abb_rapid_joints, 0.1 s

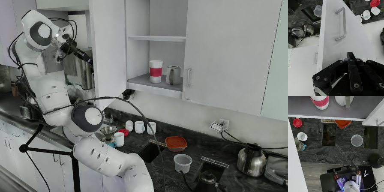R joints -57 -50 49 -47 13 58 42, 233 327 712, 61 -46 -64, 61 79 0, 0. Camera -708 -267 887, 90 30 -31, 31 -95 0
MoveAbsJ [-57.0,-50.3,48.9,-47.1,12.7,58.3,42.2], vmax, fine, tool0;
g_MoveTo 0.2;

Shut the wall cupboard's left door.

MoveAbsJ [-52.8,-52.8,45.4,-55.5,11.8,62.1,40.1], vmax, fine, tool0;
g_MoveTo 0.0;
